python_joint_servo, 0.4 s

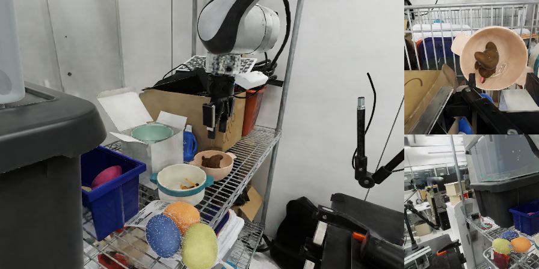R joints -13 41 -5 -93 5 134 -24, 666 -205 138, 2 0 -100, -6 100 0, 64. Camera 363 328 371, 52 -78 -37, -82 -57 4
arm.servo_j([-0.227, 0.715, -0.089, -1.615, 0.084, 2.340, -0.414])
arm.gripper.move(0.064)

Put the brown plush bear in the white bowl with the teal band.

arm.servo_j([-0.267, 0.832, -0.052, -1.618, 0.107, 2.511, -0.484])
arm.gripper.move(0.065)
